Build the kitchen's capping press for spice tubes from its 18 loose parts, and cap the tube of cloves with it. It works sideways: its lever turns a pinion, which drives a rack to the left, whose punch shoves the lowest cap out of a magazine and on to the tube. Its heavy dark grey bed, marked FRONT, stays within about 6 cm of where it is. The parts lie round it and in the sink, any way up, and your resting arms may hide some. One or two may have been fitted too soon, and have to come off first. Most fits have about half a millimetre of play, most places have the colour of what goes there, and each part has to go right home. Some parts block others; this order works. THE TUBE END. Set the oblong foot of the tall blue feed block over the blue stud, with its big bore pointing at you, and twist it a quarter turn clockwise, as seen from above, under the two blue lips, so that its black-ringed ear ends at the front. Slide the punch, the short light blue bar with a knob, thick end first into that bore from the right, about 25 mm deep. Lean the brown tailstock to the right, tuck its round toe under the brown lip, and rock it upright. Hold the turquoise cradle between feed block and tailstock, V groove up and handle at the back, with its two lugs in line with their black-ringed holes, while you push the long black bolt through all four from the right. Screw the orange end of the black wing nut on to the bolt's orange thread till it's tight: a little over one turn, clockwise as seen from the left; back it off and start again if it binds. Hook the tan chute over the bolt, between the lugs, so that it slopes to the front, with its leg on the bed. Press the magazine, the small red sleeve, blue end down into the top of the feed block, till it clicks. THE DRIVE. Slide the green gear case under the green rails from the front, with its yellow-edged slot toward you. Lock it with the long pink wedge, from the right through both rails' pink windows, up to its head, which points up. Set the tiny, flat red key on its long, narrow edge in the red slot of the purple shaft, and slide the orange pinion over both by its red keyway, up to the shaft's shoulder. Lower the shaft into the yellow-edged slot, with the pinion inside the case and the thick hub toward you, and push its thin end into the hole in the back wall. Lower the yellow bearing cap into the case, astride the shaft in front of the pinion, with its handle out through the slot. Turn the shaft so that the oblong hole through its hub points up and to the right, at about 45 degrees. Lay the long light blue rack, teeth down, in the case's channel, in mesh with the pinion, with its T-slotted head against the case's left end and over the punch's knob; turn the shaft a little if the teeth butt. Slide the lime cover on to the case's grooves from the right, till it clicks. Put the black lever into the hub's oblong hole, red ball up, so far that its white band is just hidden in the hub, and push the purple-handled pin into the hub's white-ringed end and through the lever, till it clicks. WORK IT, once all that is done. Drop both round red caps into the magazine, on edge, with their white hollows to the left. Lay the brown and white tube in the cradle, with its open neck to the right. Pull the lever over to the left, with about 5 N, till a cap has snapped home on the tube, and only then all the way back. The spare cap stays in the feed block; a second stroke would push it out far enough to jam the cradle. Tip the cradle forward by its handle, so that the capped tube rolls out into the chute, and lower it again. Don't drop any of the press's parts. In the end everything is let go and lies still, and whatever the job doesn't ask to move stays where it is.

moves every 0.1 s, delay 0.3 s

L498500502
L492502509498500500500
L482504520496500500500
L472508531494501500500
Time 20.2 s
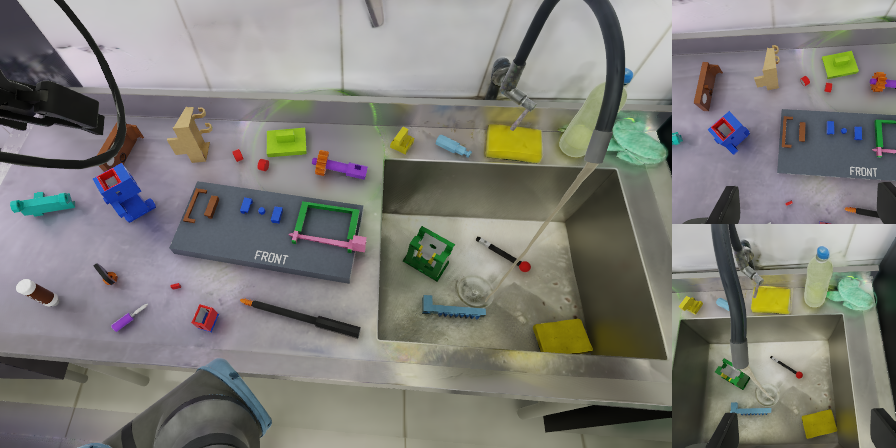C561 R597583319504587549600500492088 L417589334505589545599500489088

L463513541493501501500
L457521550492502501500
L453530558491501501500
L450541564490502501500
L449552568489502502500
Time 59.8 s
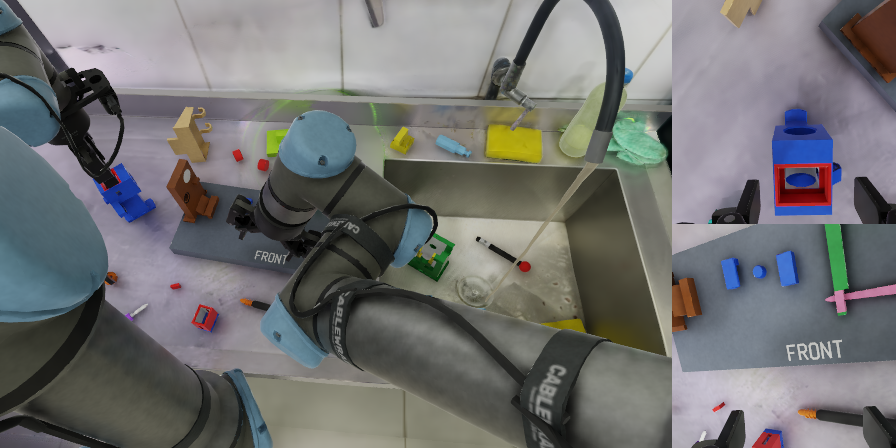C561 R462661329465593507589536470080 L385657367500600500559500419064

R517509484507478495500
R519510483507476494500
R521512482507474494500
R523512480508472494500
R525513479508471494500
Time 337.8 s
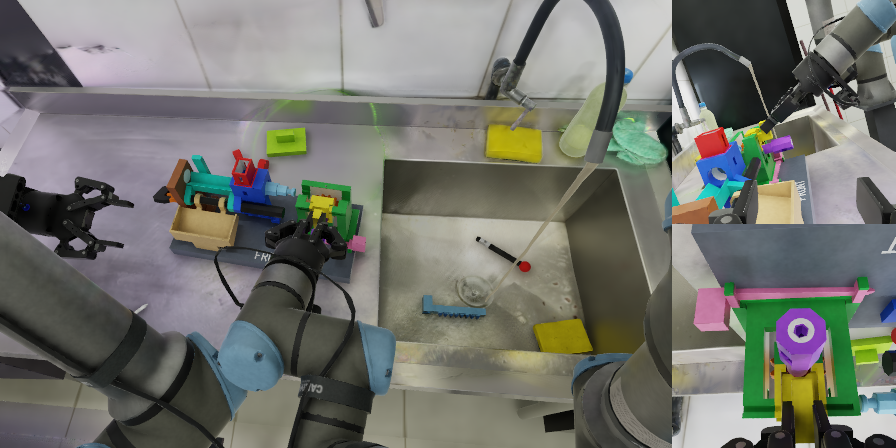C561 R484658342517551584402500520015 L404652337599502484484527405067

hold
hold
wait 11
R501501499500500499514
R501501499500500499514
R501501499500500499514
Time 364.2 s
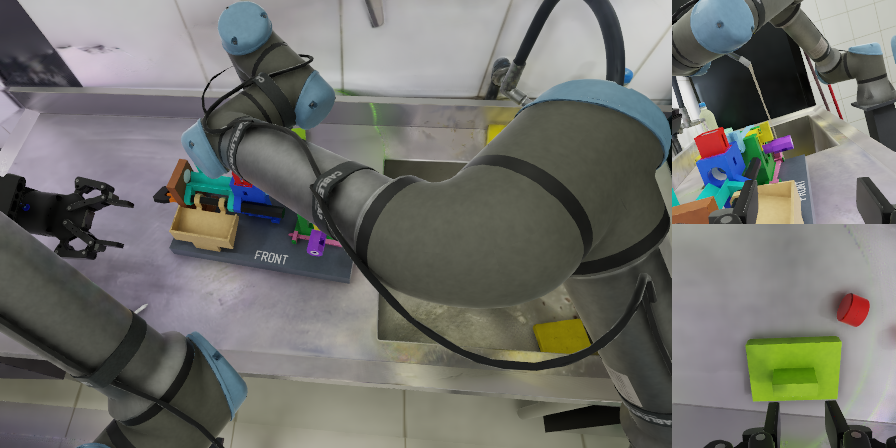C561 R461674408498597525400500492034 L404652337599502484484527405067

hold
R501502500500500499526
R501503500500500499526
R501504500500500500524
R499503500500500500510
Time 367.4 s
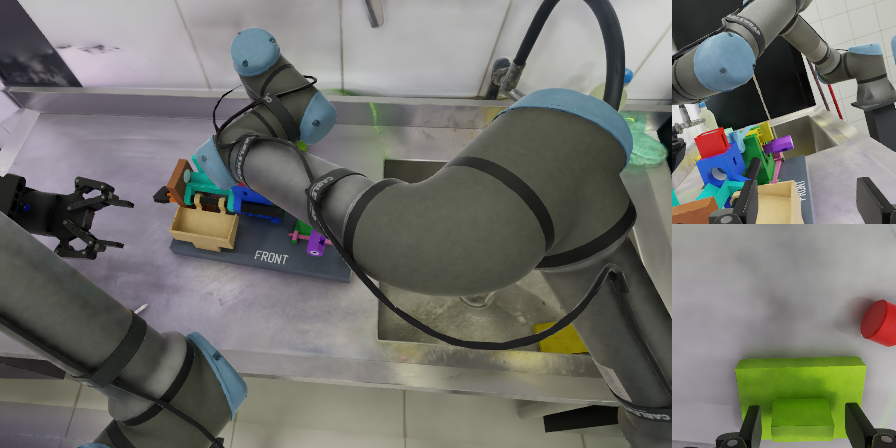C561 R462686410498597525400500492060 L404652337599502484484527405067

R500503501
R501501501501500501460
R501500500501500501460
R501500500500500500460
R501498500500500500460
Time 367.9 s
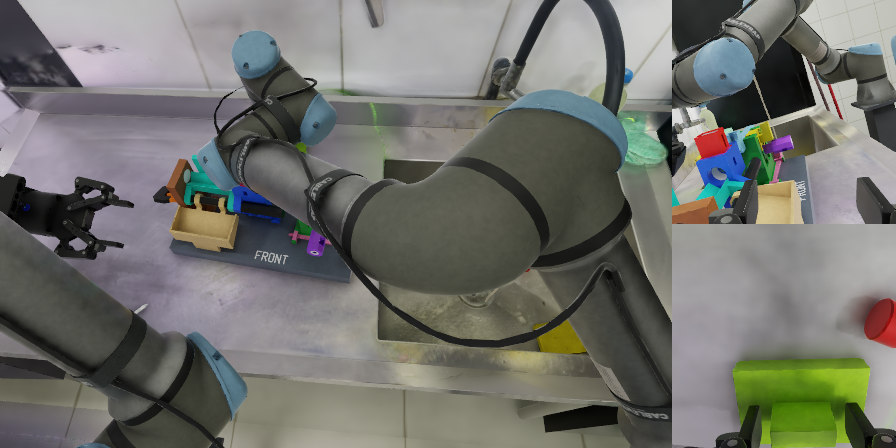C561 R462687410498597525400500492058 L404652337599502484484527405067

R501498501500500500460
R501500500500500500460
R500498501
hold
hold
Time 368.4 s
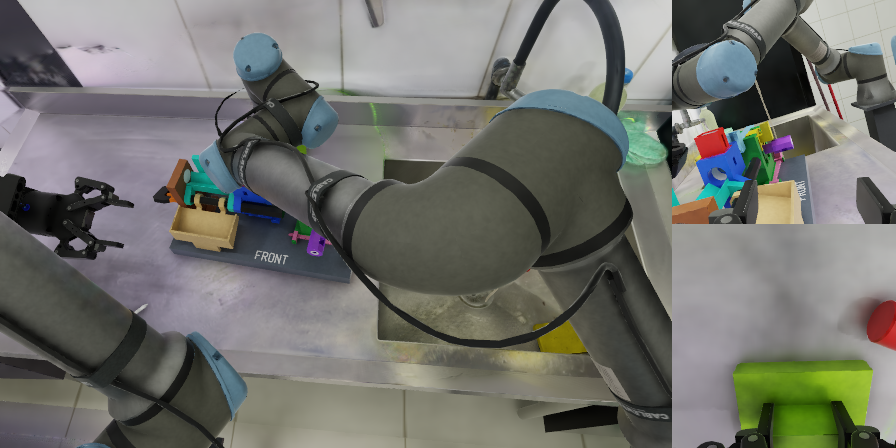C561 R462688410498597525400500492041 L404652337599502484484527405067

hold
R500495500
R500489500
R500484500
R499482500
R500489500
R500494500
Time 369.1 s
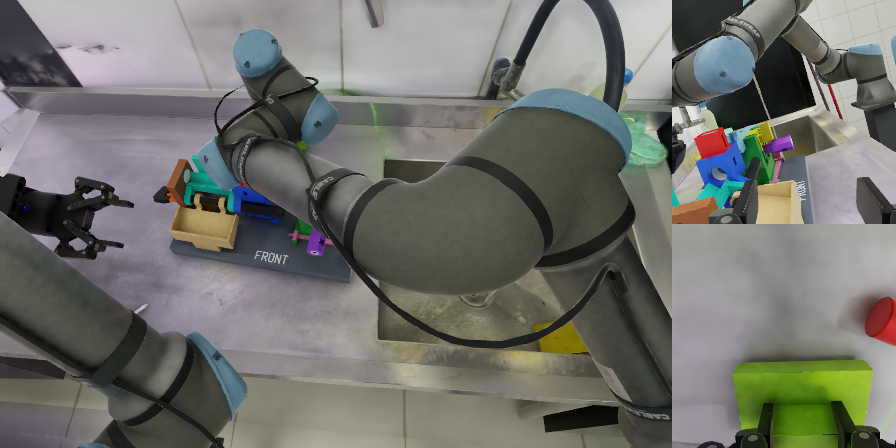C561 R462685410498597525400500492041 L404652337599502484484527405067

hold
hold
R502494497
R509482488500502500490
R520465474500503500490
R532450460500505500490
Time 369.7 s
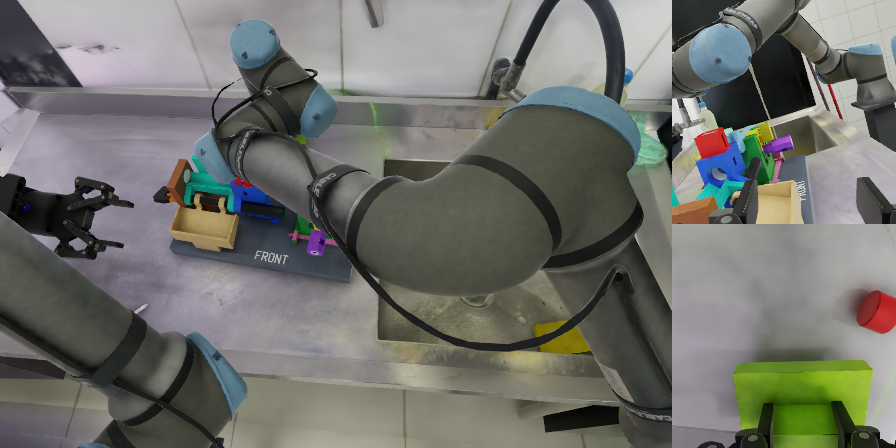C561 R462682410498597525400500492041 L404652337599502484484527405067

R543442449500506500490
R552441439500507500490
R558445433500507500490
R562453430500506500490
R561464433500506500490
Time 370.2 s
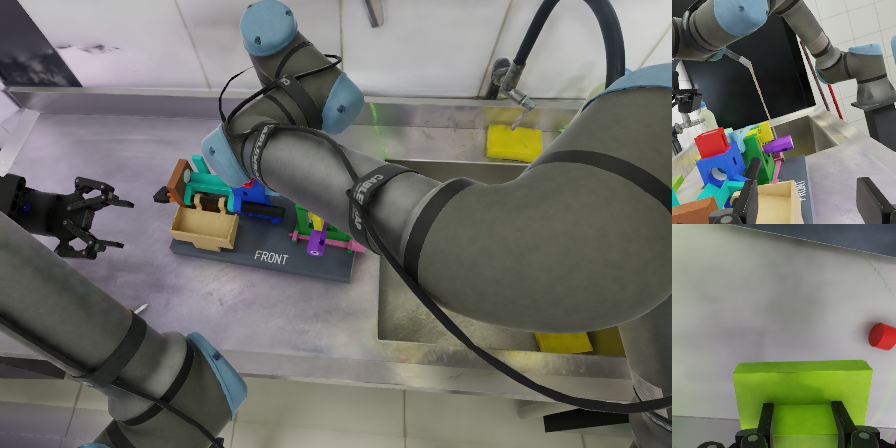C561 R477661393500597525400500500041 L404652337599502484484527405067

R556474440500505500490
R544483453500504500490
R529491470
R512497487
R503500496
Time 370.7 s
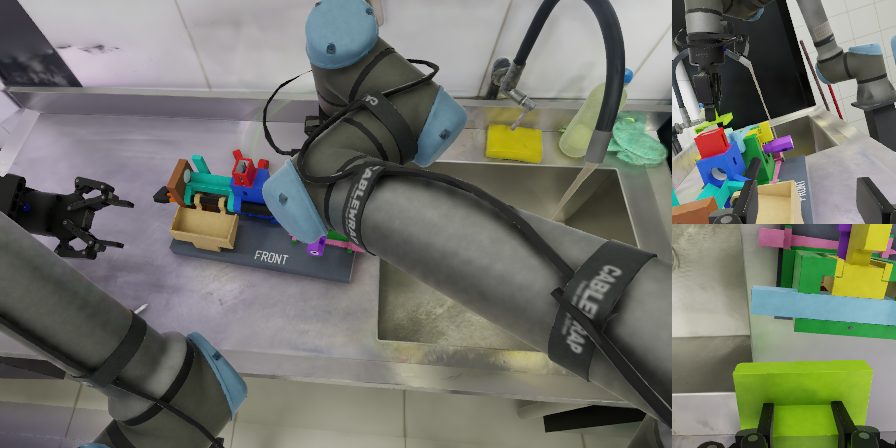C561 R503645364502597525400500508041 L404652337599502484484527405067

hold
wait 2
R506509486500504499490
R518525460501509499490
R523530450501511500490
R515520467501507500490
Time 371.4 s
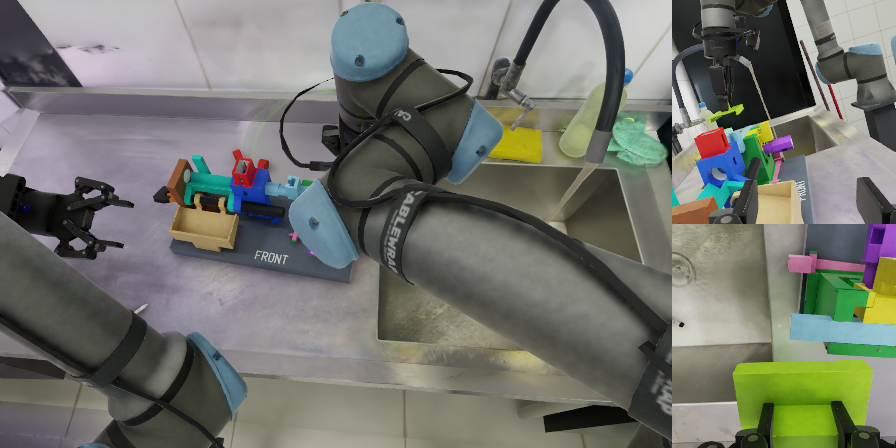C561 R506645360502597525400500510041 L404652337599502484484527405067

R504505491
hold
hold
hold
R499502501
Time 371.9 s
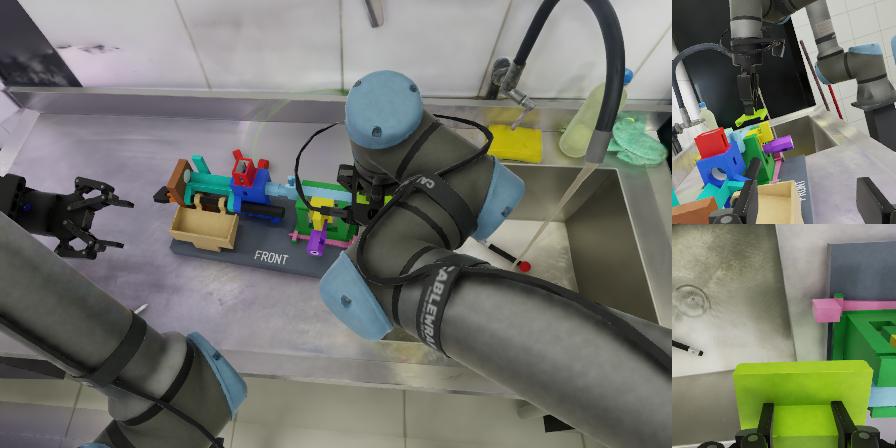C561 R512652347506596526402500519041 L404652337599502484484527405067

R499504501
R498506501
R499506500
R499506500
R499505500
R499505500
R499504500
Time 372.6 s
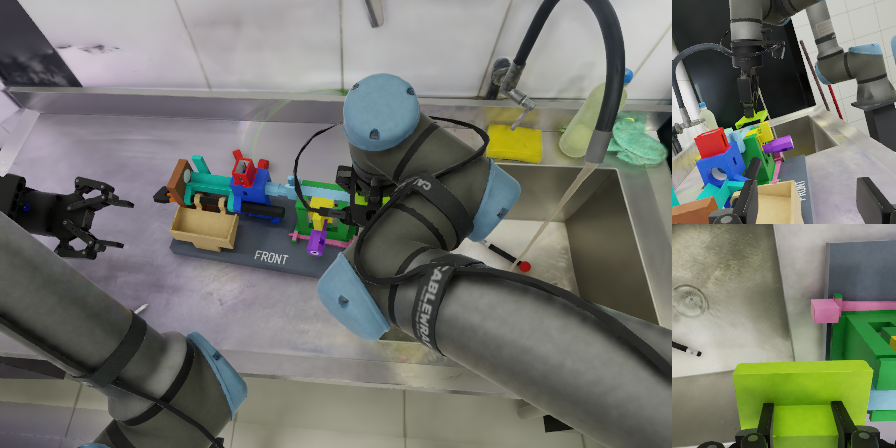C561 R511654348505596526402500519041 L404652337599502484484527405067

R500504500
R499504500
R499504500
R499503500
R498502500
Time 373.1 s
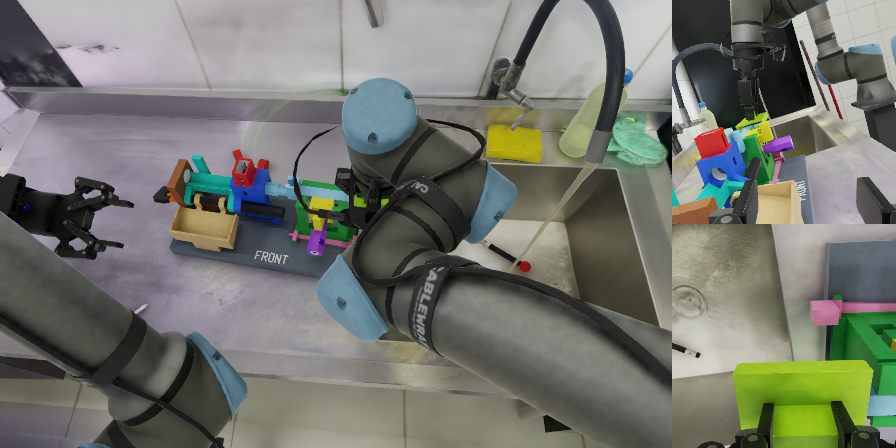C561 R511655348505596526402500519041 L404652337599502484484527405067

R498502500
R497502500
R497502501
R497502501
R497501501
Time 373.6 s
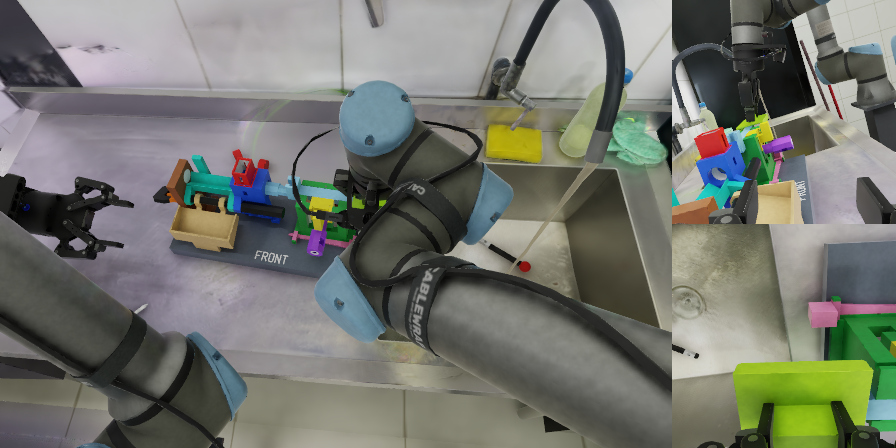C561 R510656348506596526402500519041 L404652337599502484484527405067

hold
hold
hold
hold
R499501500
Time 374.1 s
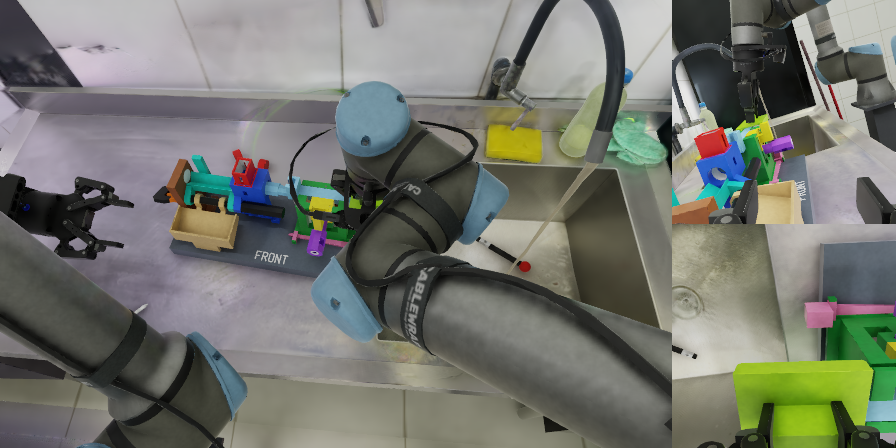C561 R509656348505596526402500519041 L404652337599502484484527405067

R497500500499499501490
R497500501
R496499501
R498500501
R497500500
R498501500
R497500501
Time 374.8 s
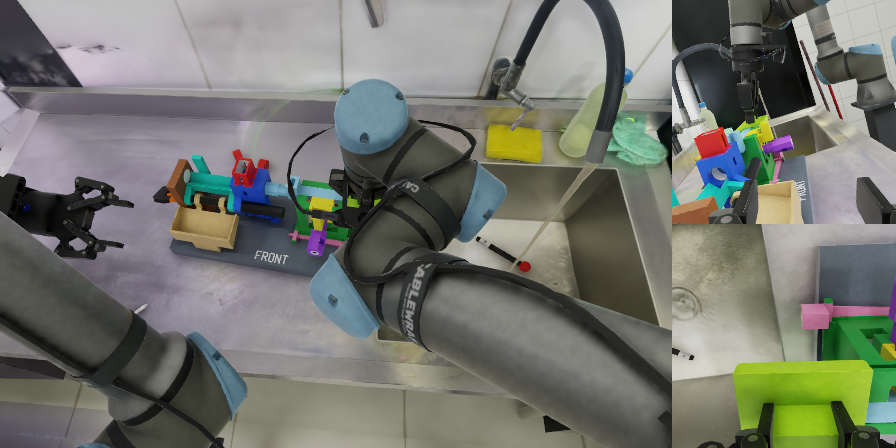C561 R508656348504597525402500519041 L404652337599502484484527405067

R498500501
R497500501
R497500500
R497500500
R498500500
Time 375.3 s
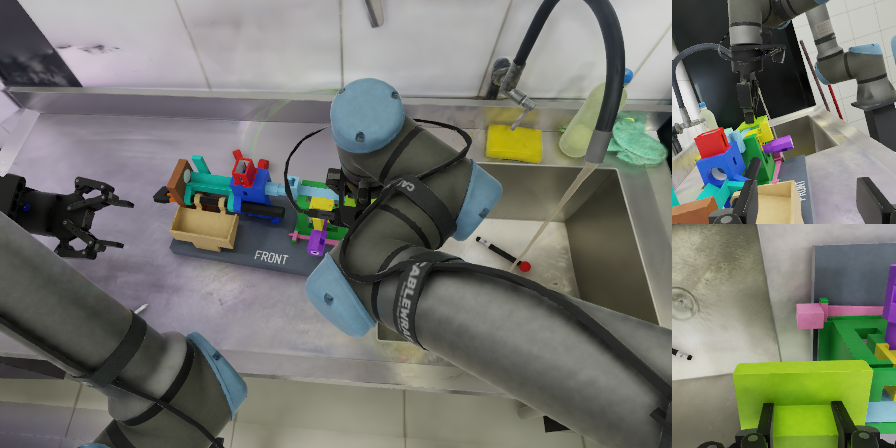C561 R507656349504597525402500519041 L404652337599502484484527405067

R498500500
R497500501
R498500500
hold
hold
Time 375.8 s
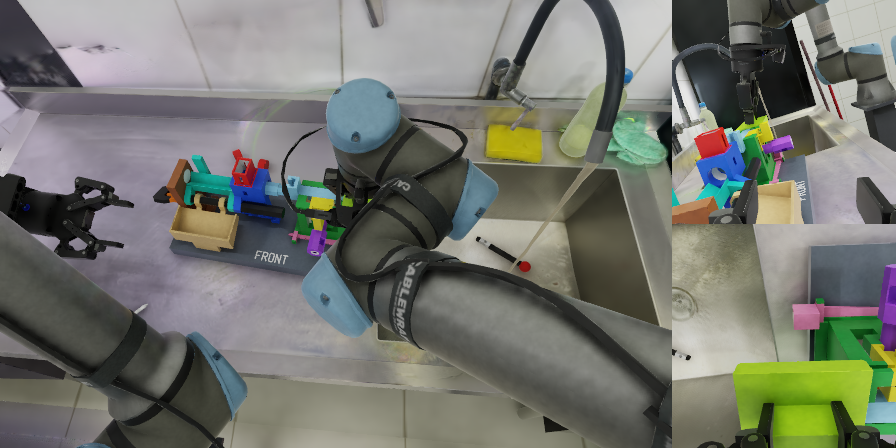C561 R506656349505597525402500519041 L404652337599502484484527405067

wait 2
R494500501
R488500502
R487500503
R488500503
R487500503
R484500503
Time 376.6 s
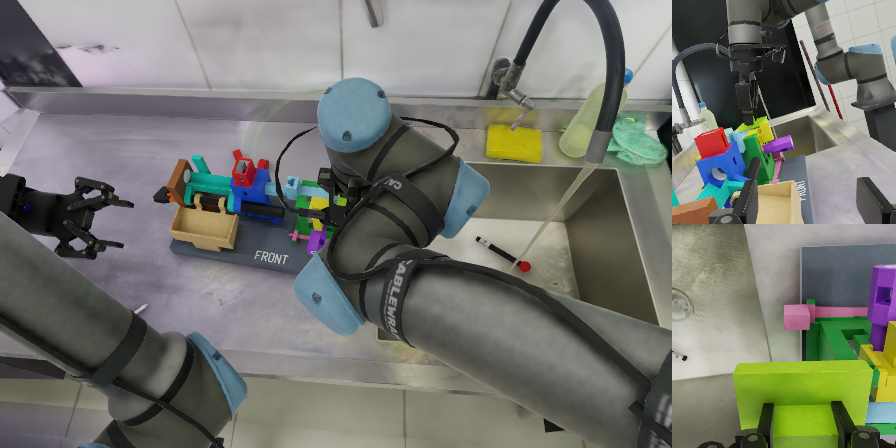C561 R502656349504597525402500519041 L404652337599502484484527405067

R484500503
R486500503
R487500503
R489500503
R489500502
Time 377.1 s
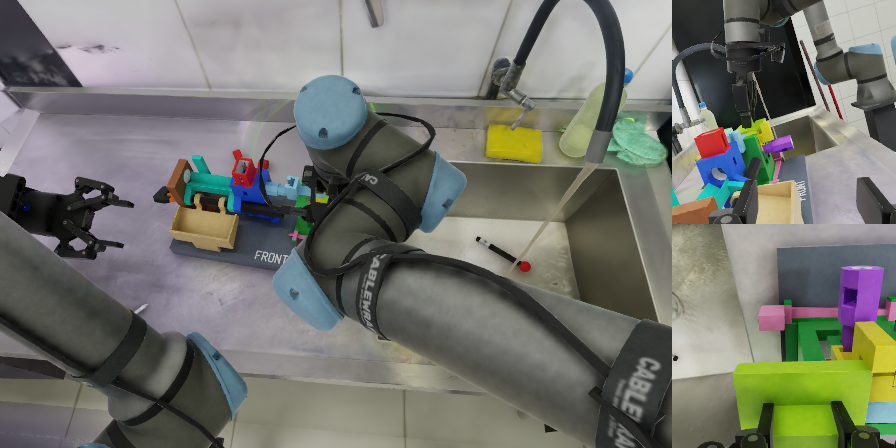C561 R496656350504597525402500519041 L404652337599502484484527405067

R491500502
R491500502
R493500502
R493500501
R494500501
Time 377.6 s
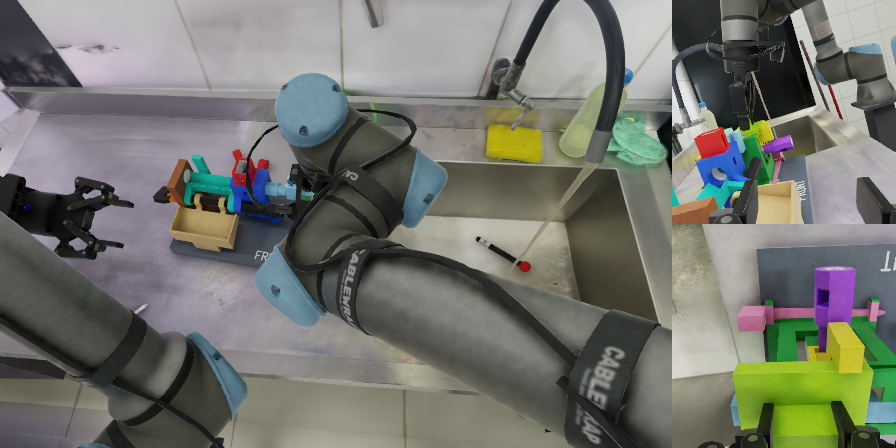C561 R492656351504597525402500519041 L404652337599502484484527405067

R494500501
R494500502
R495500501
R495500501
R496500501
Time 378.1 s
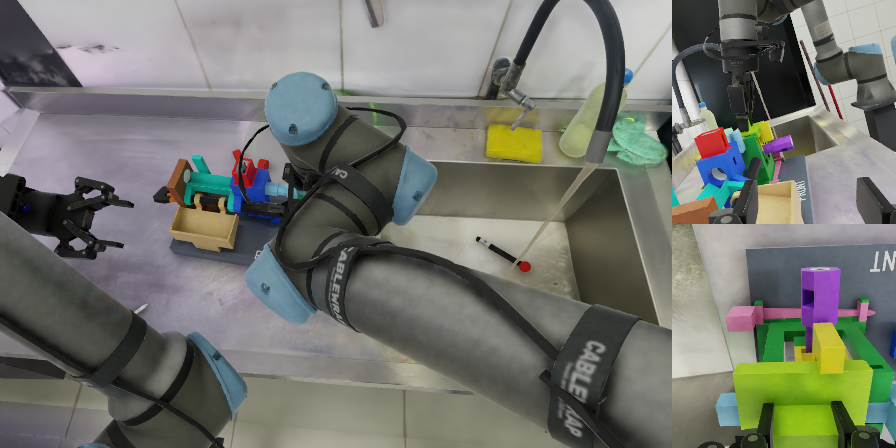C561 R490656352505597525402500519041 L404652337599502484484527405067

R496500501
R497500501
R497500501
R497500501
R496500501
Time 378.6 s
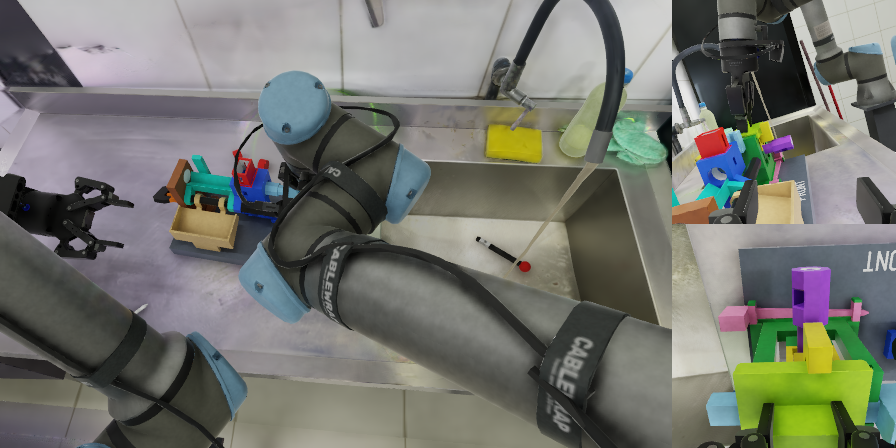C561 R488656352504597525402500519041 L404652337599502484484527405067

R496500501
R497500501
R497500500
R497500500
R496500501
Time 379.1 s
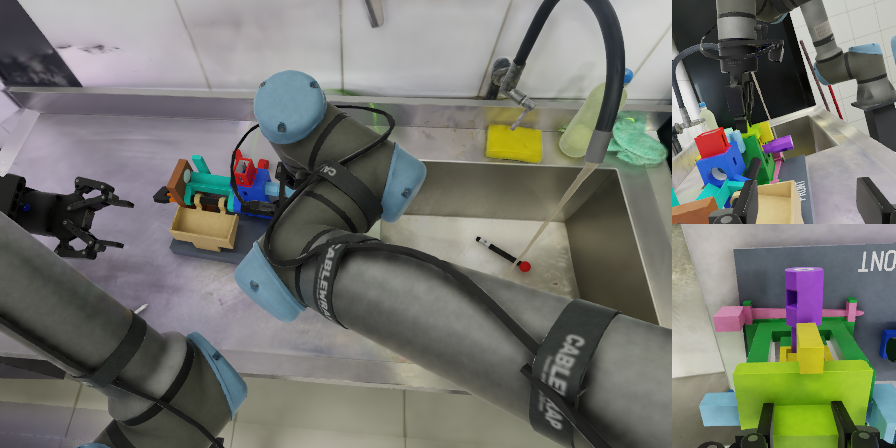C561 R487656352504597525402500519041 L404652337599502484484527405067

R496500501
R497500501
R498500500
hold
hold
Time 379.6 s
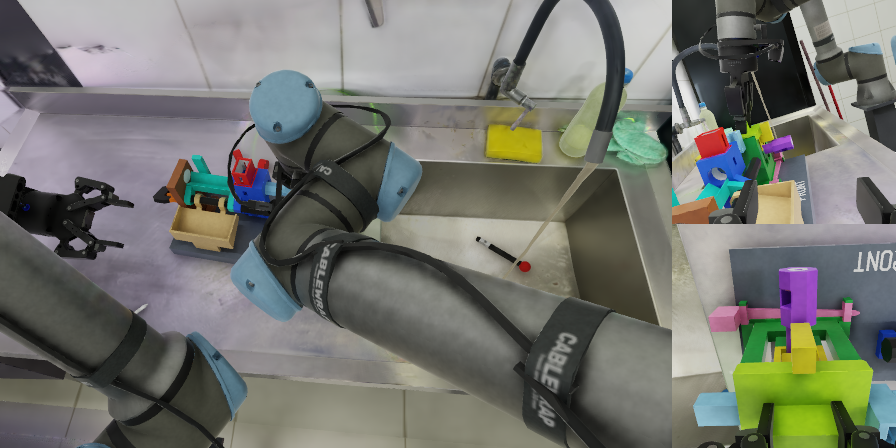C561 R486656353505597525402500519041 L404652337599502484484527405067

hold
R499500500500500500514
R499500500500500500514
R499500500500500500514
R499500500500500500508
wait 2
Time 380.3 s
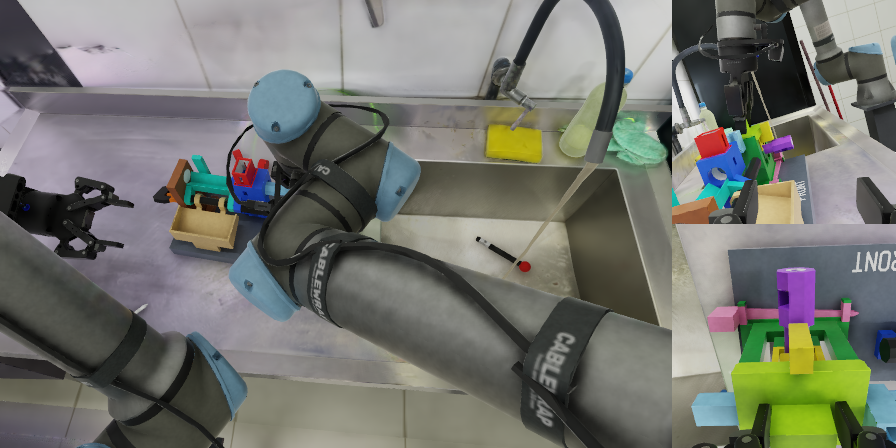C561 R486656353505597525402500519055 L404652337599502484484527405067

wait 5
R500494499
R500489497
R500486497
R499485497
R499484497
R499484496
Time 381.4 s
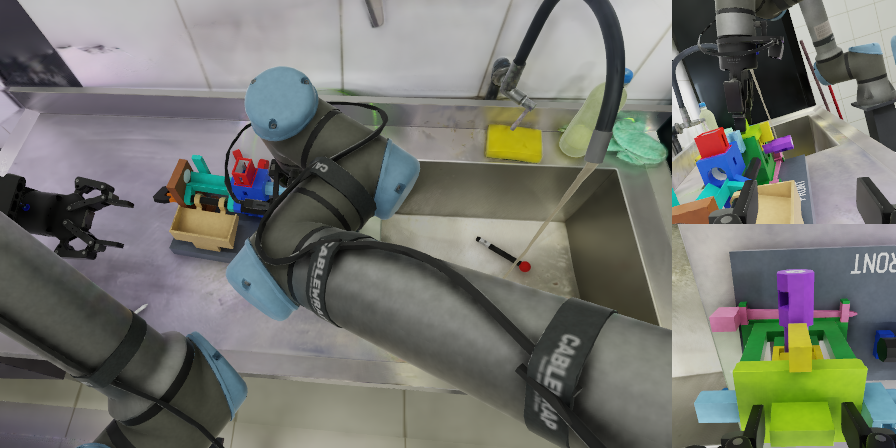C561 R486654352505597525402500519055 L404652337599502484484527405067

R500490498
R500495500
R500498501
hold
hold
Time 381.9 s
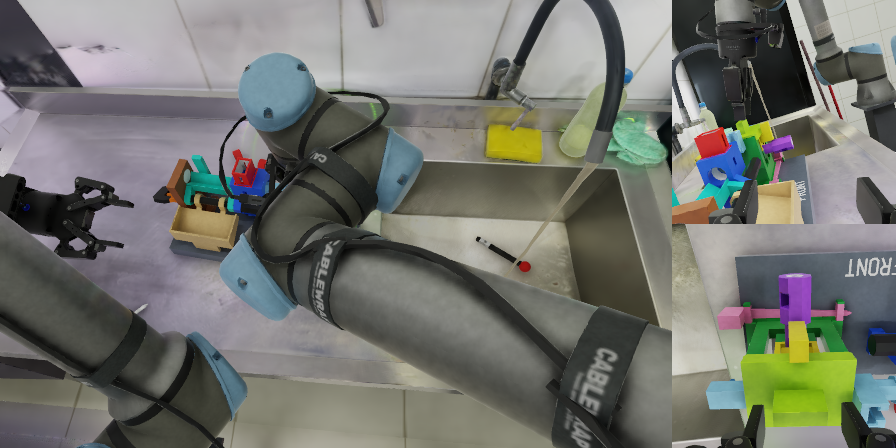C561 R485649351505597525402500519055 L404652337599502484484527405067

R508491500503502504500
R526474498508506513500
R545461494512509520500
R543464493511509519500
R524482495506505510500
R506496499502502503500
hold
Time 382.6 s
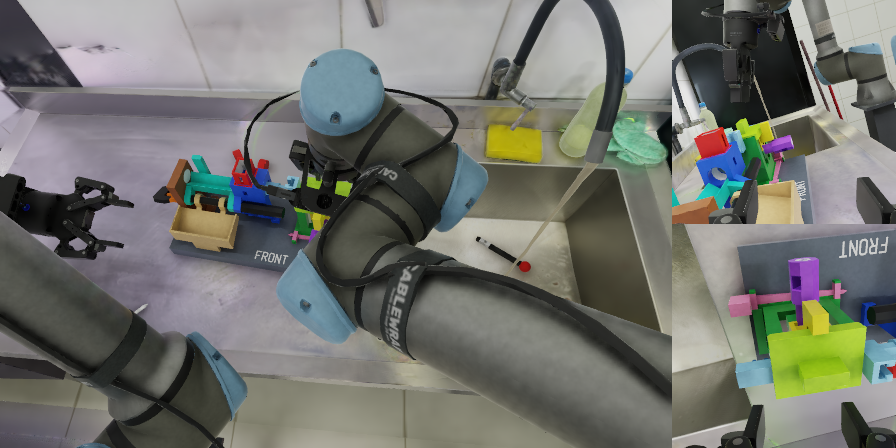C561 R497638349489592537406479526055 L404652337599502484484527405067

hold
hold
hold
R503506503499502501500
R512519513497508503500
R526539527494518506500
